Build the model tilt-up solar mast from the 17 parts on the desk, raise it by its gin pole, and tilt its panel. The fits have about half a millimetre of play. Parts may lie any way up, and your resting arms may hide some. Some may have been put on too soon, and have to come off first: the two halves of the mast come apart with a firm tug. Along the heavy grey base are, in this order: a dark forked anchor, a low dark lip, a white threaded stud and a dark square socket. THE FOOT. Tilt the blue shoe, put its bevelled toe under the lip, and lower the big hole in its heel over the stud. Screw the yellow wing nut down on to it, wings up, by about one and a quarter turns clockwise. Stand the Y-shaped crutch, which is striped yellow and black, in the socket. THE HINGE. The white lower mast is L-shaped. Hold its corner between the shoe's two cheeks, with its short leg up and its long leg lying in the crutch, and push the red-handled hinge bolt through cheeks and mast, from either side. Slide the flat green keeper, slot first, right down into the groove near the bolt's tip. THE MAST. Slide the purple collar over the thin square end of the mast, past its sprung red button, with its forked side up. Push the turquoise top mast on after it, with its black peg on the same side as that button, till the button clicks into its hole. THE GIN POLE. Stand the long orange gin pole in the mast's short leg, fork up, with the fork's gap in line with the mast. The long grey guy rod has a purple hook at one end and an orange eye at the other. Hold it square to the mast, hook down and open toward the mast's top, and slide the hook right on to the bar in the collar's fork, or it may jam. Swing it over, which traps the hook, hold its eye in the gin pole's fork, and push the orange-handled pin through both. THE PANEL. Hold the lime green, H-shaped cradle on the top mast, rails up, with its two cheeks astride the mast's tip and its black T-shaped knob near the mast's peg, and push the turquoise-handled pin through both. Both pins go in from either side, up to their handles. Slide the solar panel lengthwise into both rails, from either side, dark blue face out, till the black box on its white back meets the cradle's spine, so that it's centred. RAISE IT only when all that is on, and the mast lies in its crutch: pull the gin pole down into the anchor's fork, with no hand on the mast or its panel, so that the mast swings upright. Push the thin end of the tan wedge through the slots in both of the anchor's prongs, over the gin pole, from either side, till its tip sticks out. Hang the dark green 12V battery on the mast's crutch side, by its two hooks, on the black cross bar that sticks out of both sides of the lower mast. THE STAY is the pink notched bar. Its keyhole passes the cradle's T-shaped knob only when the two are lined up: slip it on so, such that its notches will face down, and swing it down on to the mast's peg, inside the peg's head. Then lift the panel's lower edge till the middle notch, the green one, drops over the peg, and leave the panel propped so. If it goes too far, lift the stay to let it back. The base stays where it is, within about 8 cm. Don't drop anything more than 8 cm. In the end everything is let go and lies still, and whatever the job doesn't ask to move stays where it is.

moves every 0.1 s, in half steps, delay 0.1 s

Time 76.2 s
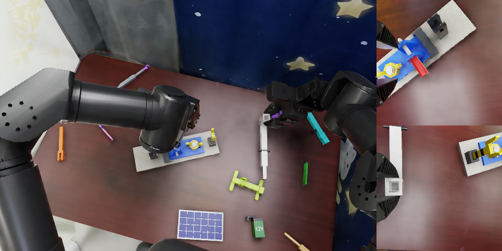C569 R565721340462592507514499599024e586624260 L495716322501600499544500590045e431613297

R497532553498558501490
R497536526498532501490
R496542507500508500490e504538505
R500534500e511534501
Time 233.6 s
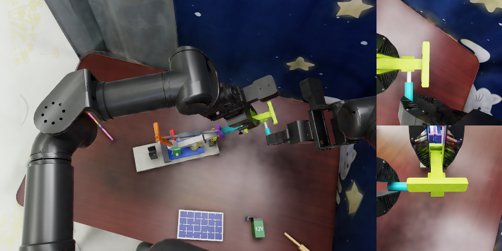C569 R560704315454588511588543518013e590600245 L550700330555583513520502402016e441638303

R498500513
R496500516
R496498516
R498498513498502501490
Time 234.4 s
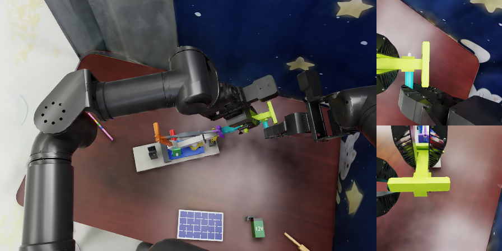C569 R559703320454588511588544517013e587602249 L550700331555583513520502402016e441638303

hold
R500500500499500498514 L500500500501500502514
R500500500499500498514 L500500500501500502514
R500500500500500500512 L500498500500500500512
R500500500500500500505 L499500502502500499506
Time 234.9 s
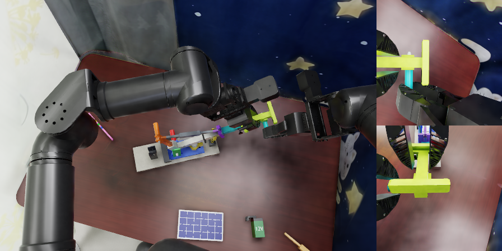C569 R559703320455588511588543517022e587602249 L550700330554583513519503402025e442638303

hold
hold
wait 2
R510480497 L494480500
R521462494 L487460498
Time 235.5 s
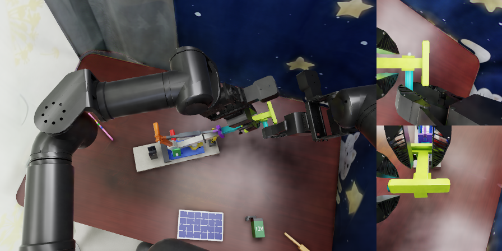C569 R559703320454588510588544517025e587601248 L550700330554583513519503402028e440638303

R506444469508506493540 L456456505497510497500
R483438440513510488540 L426468511494520493500
R430460424511494487540 L402496520494522495500
R394494429508482483540 L398518515493526498500
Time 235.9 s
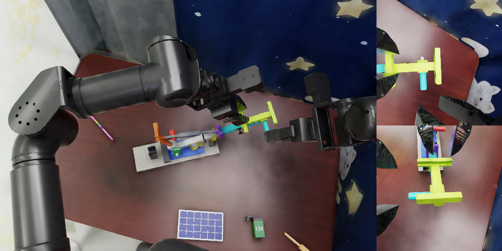C569 R558693312461590518592537517058e589592238 L539693332558582505510500400028e430635302

R380528431508470485529 L395534518493530504500e425520484
R384544438513462488518 L395540520494532508500e442520486
R394564435517456493507 L408542514489534512500
R400576433520450496500 L413544515486536517500
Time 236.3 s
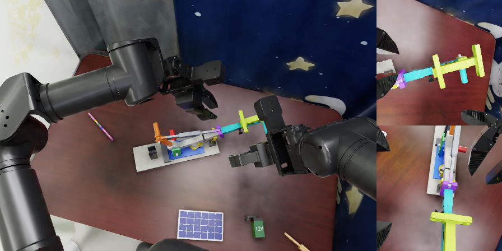C569 R535698301466592520589524540093e585587235 L518699335554583487485494401028e416637299

R413584423522448504500 L440526515490528515500
R421584421523446508500 L466514512493518512500
R436578416518450513500 L489502505495510506500
R447570417517450516500 L495500506
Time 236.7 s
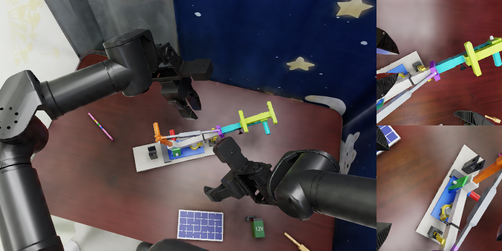C569 R518714288456587522565514575094e588595242 L507705337542586472468485406028e417637300

R457562417515452516500
R460556414514452519500
R462546411508454521500
R463540409504454522500
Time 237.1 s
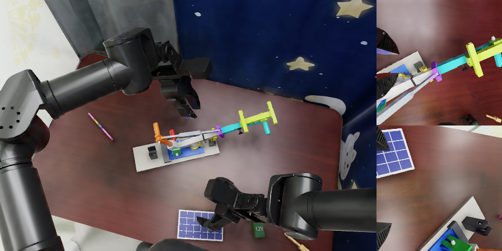C569 R508725271438578513531508595093e594609248 L506705338542586471468484407028e418637300

R472526433503466516500
R484518453499478511500
R491506478500488506500
R500504494
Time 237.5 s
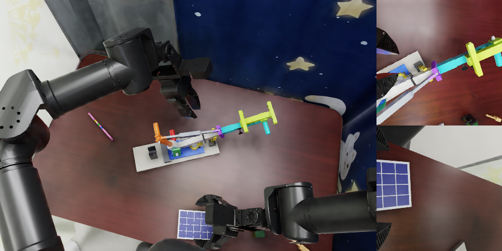C569 R503730259429570499507508599093e596618251 L506705337542586471468484407028e418637300

hold
hold
R485514500
R470528498
R461536495
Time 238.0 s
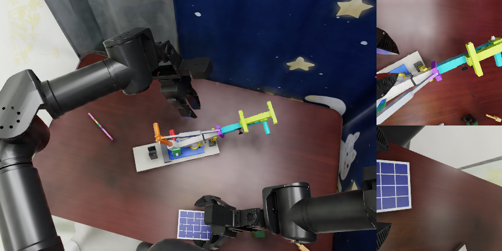C569 R501732259429570499507508599093e595621253 L506704337542586471468484407028e418637300

R460538497
R470530498
R480520497
R489510499500500500460
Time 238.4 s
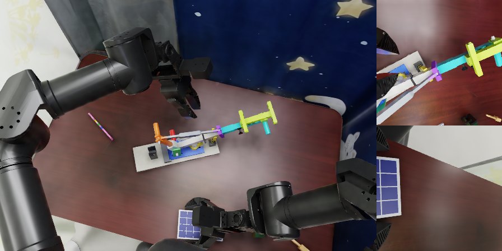C569 R494739258429570499507509599093e590628259 L506704337542586471468484407028e418637300

R496502499500500500460
R498500501500500500460
R500500500500500500460
R500500500500500500460
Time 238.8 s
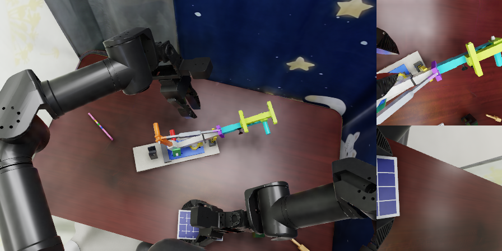C569 R494739258428570499507509599084e589629259 L506704337542586471468484407028e418637300

R498500501500500500460
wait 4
R503480503
R509460508500496500490
R533444541502488499490
